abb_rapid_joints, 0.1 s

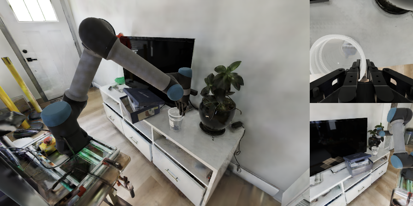R joints -234 -54 93 -129 -91 -30, 453 490 690, 0 -1 -100, 91 -41 1, 11. Camera 641 -186 1200, -43 73 -52, 88 48 -5
MoveAbsJ [-234.1,-53.8,92.8,-128.6,-90.5,-29.8], vmax, fine, tool0;
g_MoveTo 11.3;

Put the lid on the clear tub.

MoveAbsJ [-233.9,-53.7,92.6,-128.4,-90.5,-29.6], vmax, fine, tool0;
g_MoveTo 0.0;
